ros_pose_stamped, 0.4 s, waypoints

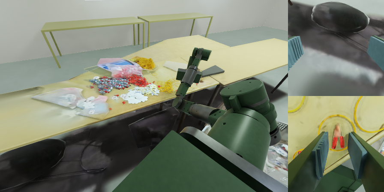R 425 -789 15, 0 0 -100, -88 -47 0, 26. L 642 404 -206, 75 1 -66, 0 -100 -3, 86. Base. Head -45 42. Camera 121 -43 590, 53 -54 -66, -71 -71 1
right_pose: {position: {x: 0.4249, y: -0.7886, z: 0.0152}, orientation: {x: 0.856, y: -0.516, z: 0.001, w: 0.002}}
right_gripper: {position: 0.0258}
left_pose: {position: {x: 0.6419, y: 0.4038, z: -0.2057}, orientation: {x: -0.910, y: 0.007, z: -0.414, w: 0.011}}
left_gripper: {position: 0.0857}
base: {forward: 0.0000, left: 0.0000, turn_left: 0.000}
head: {pan: -0.792, tilt: 0.733}

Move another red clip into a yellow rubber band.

right_pose: {position: {x: 0.4131, y: -0.8389, z: 0.0412}, orientation: {x: 0.859, y: -0.513, z: -0.001, w: 0.002}}
right_gripper: {position: 0.0398}
left_pose: {position: {x: 0.6420, y: 0.4037, z: -0.2057}, orientation: {x: -0.910, y: 0.007, z: -0.415, w: 0.011}}
base: {forward: 0.0001, left: 0.0000, turn_left: 0.004}
